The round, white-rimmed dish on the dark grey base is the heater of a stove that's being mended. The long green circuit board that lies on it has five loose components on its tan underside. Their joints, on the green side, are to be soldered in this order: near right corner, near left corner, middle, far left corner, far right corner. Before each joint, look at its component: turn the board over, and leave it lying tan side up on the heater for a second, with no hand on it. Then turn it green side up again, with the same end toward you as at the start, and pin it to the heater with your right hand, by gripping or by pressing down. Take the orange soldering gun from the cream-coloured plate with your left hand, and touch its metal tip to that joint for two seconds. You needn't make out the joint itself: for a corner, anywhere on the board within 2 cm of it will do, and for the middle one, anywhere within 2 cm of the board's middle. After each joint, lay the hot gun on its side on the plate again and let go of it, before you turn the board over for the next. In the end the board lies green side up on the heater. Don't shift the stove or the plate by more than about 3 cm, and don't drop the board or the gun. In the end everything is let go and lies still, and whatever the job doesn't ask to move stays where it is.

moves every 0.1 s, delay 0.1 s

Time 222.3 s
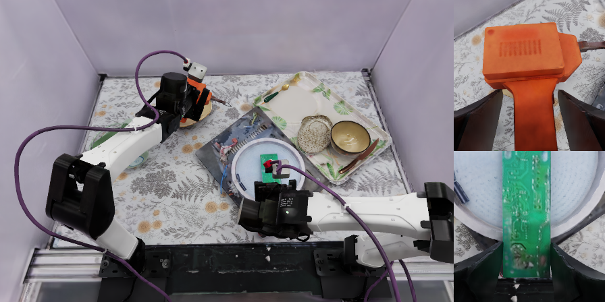C560 R529686319504569572600493501054 L463668399510546588594524476066

L485495547526484472490
L489498540525487475490
L491491535524490478490
R502499501 L492482533524491480490
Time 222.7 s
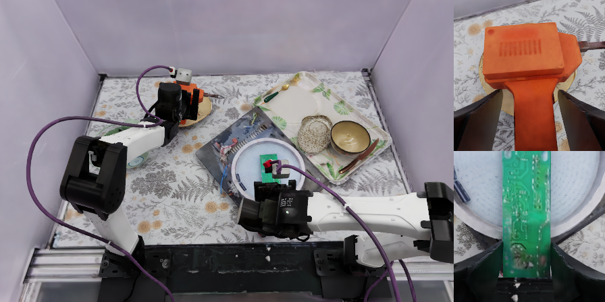C560 R529686319504569572600493501054 L458683406505540592599511490066

R502499501 L493467531524493482490
L495457529524494484490
L497451525523495487490
L499451522521496488490
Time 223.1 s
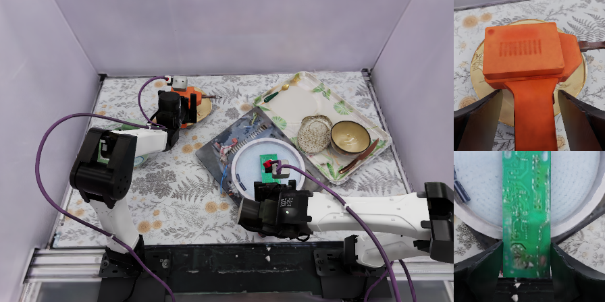C560 R529686319504569572600493501054 L457686410503534594600505494066

L499455519518497490490
L498460516516497491490
L498463515515497491490
L498463515514497491490
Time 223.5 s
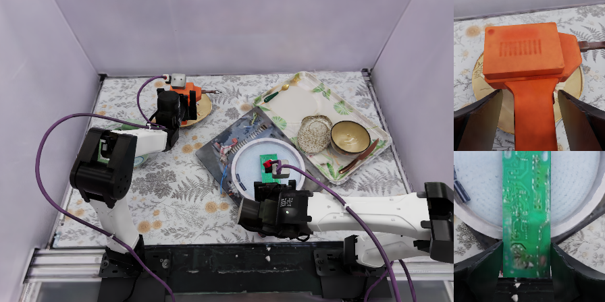C560 R529686319504569572600493501054 L457684411504530595600504495066

L498464514514497492490
L498468513512498494490
L500471511511498496490
L502475509509500497490
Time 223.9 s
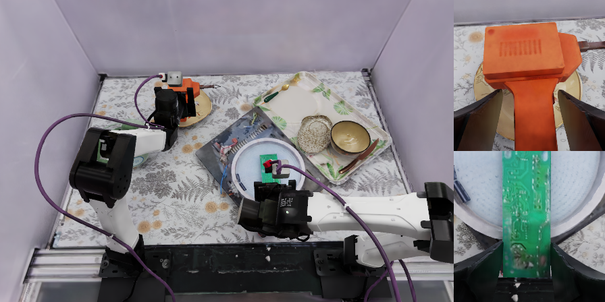C560 R529686319504569572600493501054 L456681413502525597600499498066

L503479507507500498490
L504481506506501499490
L503483506506501499490
L503483505506501499490
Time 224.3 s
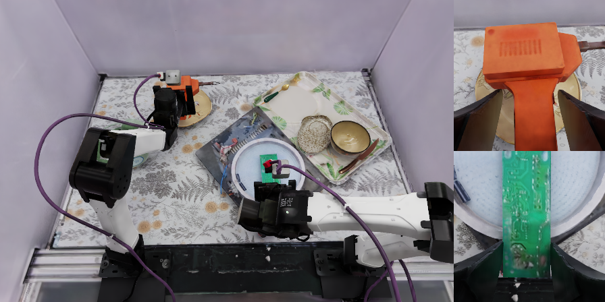C560 R529686319504569572600493501054 L456679413502523597600498499066

L503486504505501499490
L503488503504501499490
L502491502503501500490
L502492502503501500490
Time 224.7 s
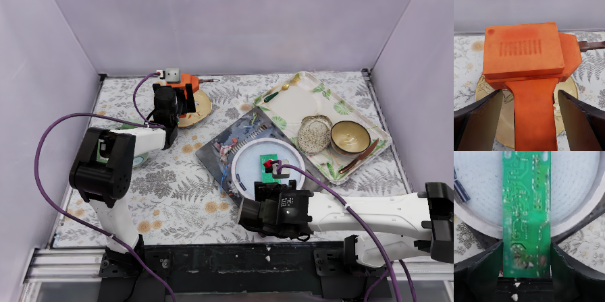C560 R529686319504570572600493501054 L456678414502521598600497499066

L502500502501501500490
L502508502500501500490
L502522502497501501490
L502536502494501502490
L502549501491501503490
L501559499488501503490
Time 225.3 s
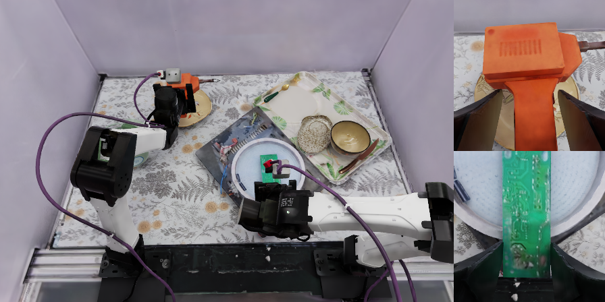C560 R529686319504570572600493501054 L456681415502523597600498499066

L501558497488501503490
L500552496489501503490
L500542495491501503490
L500535495493501502490
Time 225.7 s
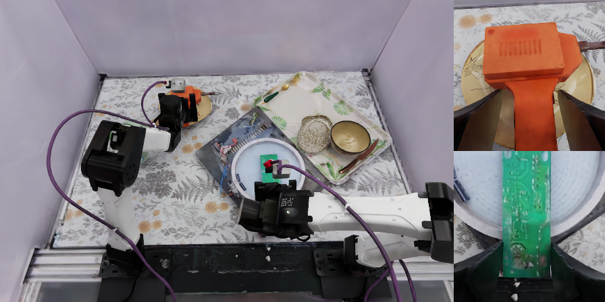C560 R529686319504570572600493501054 L456695414501533595600500499066

L500528496494501502490
L500525496495500501490
L500521496496500501490
L500518497496500501490
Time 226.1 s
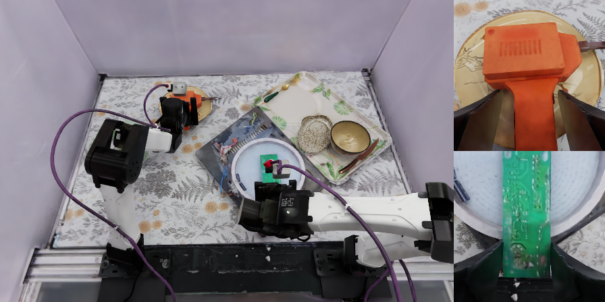C560 R530686319504569572600493501054 L456699414501535594600501499066

L499515497497500501490
L499515497497500501490
L499515497497500501490
L499515497497500501490
L499514497497500501490
L499514496497500501490
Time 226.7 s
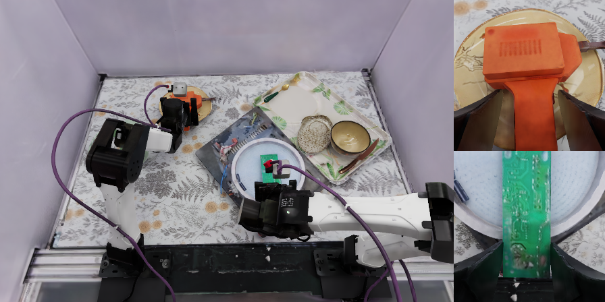C560 R530686319504569572600493501054 L456699414501534594600501498066

L499513495496500501490
L499513495496500501490
L499513494495500501490
R499499500500500500531 L499512488495500501515
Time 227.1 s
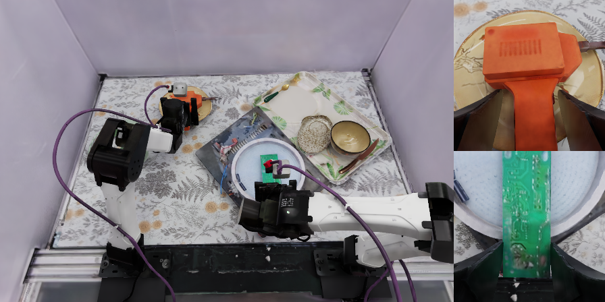C560 R530686319504569572600493501054 L456699415501534594600501498066

R499498500500500500531 L499511481495500501514
R499486500500500500527 L499508476495500501514
R499475499 L498513467491500502500
R507456506497499501500 L497511468488500503500
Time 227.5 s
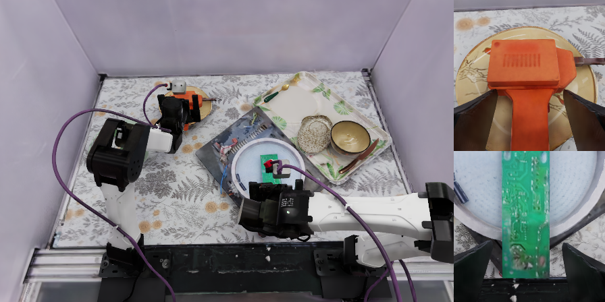C560 R530685319505569572600491501084 L456692416502524597600498499079

R513439514495498503500 L497510472484500504500
R533450528490496503500 L495508473482501505500
R547469534485493502500 L494508472479501505500
R555492536480489500500 L501499456479502499500
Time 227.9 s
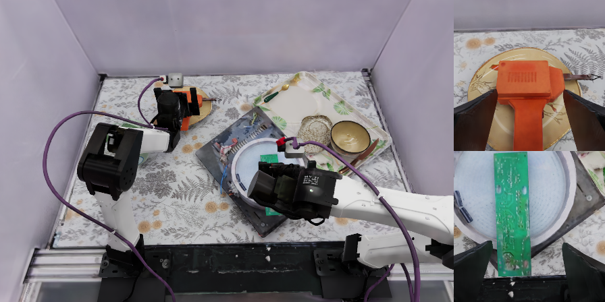C560 R541668329507570571600495494084 L457680415502519598600497498079

R548503537478483501500 L509493441478503493500
R539508538476478503500 L523503419477504483500
R533508541477476506500 L534521404475505476500
R524503542481475509500 L542547395471506472500
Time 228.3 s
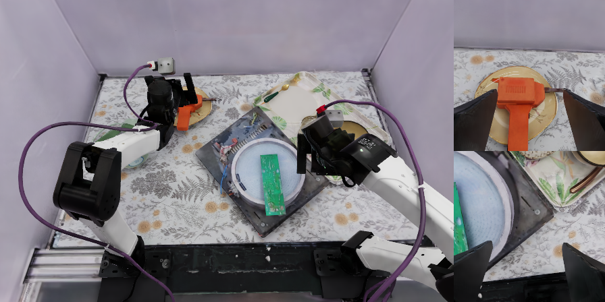C560 R566670341512584552599490493084 L462656403507511599598481495079

R517494545486476511500 L542560396468505471500
R505491537492478512500 L539560399468504471500
R498490529496481511500 L536554401470502471500
R489493516498484510500 L532553404472500472500
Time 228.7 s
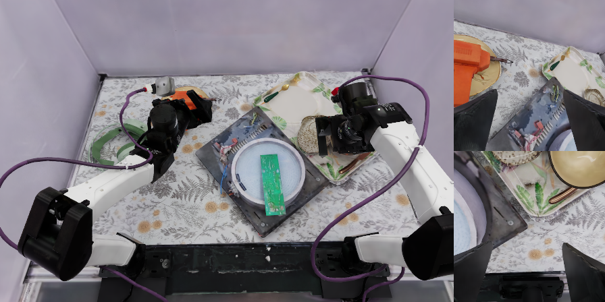C560 R576671352504591540600494505084 L478652377524511596583446485079

R485492509500488509500 L530556407472499473500
R484492508501492508500 L531565412472498475500
R485492508502494508500 L530571418472497477500
R485492509502495508500 L530575424474495480500
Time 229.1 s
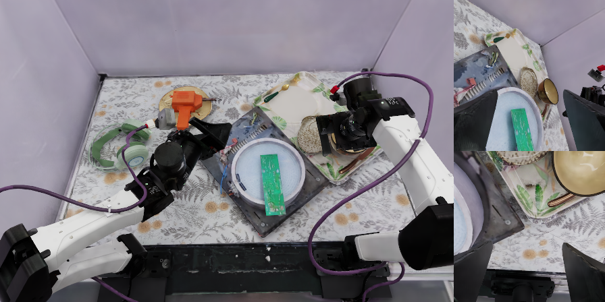C560 R576671352500592539599495512084 L495648349539506592552416484079

R485492509502496508500 L528574429477493481500
R487493509502497507500 L527567433481491481500
R490497505501498505500 L526564437485489481500
R493499502500498504500 L525561441488488481500
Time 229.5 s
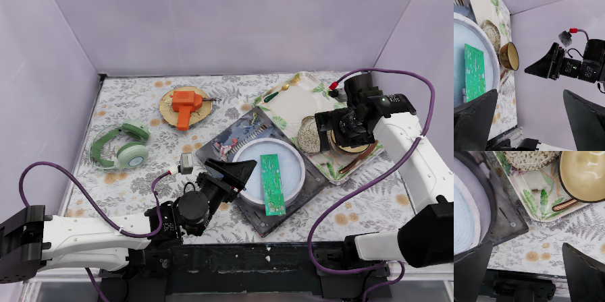C560 R574669354495592540599499515084 L513654323547507588519402497079

R496500501 L524557444491488481500
R498500502 L520559458494488485500
L520558469497489488500
R502500502 L514559488499490495500
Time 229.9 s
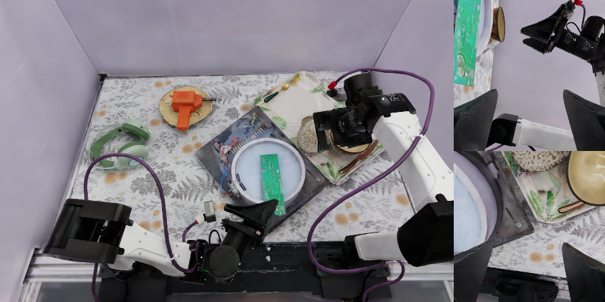C560 R572669353492592539599502516084 L526666305544503590492401507079

R502499502 L508563500500493503500
R502499502 L501559507501496509500
L498557510502498513500
L496553509503499517500
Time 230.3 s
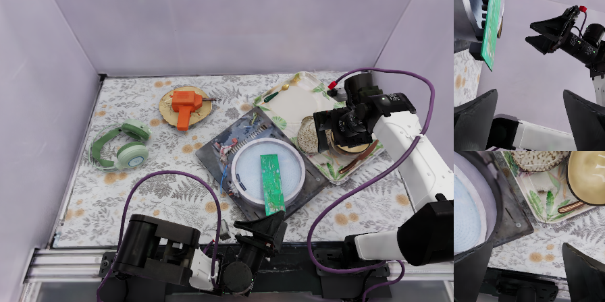C560 R572669354492592539599502516084 L531675304540499592477403510079

L494550509504499520500
L493541506504500519500
L494534503503500518500
L493532503503501518500
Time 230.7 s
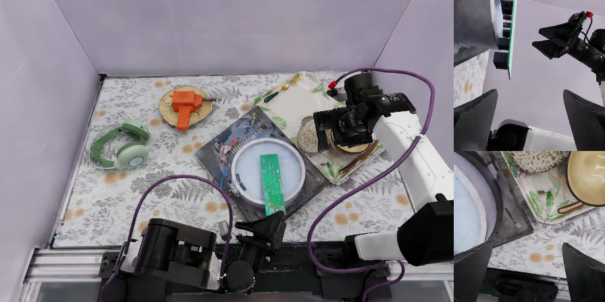C560 R572669354492591540599502516084 L531680305538500592479403509079

L493530503503501517500
L492530503503501518500
L492530503503501518500
L492530502503501517500
